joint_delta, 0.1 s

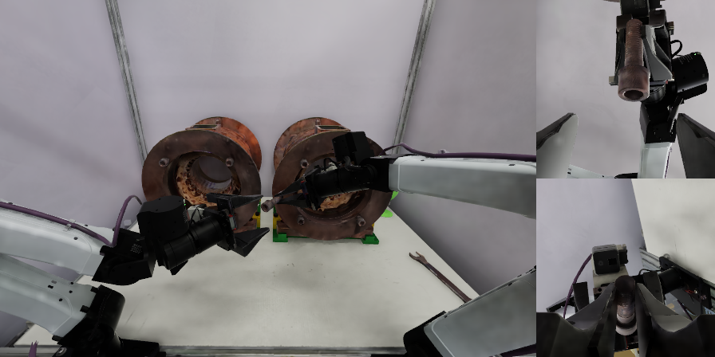R joints 29 70 57 -18 -32 75, 248 -33 258, 38 82 -42, -21 -36 -91, 13. L joints -68 51 17 35 -27 -104, 171 16 250, 76 -65 2, 14 20 97, 73. Camera -238 -42 500, 93 8 -37, 9 -100 0

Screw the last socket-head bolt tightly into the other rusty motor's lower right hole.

R501507497497505500487 L504500489514500496501
